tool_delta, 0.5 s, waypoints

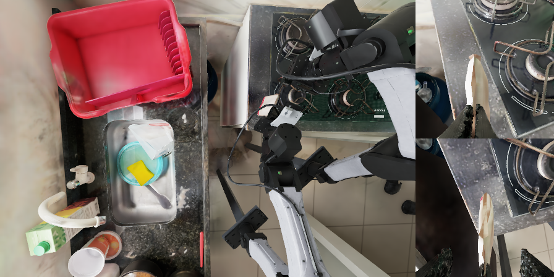R 289 470 137, 0 100 0, 94 0 -35, 54. L 262 528 62, 28 57 77, 94 -1 -34, 6. Camera 667, 6 100 -7, 100 -6 0

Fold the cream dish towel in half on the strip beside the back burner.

R475500547498479498499 L500500500500500500494
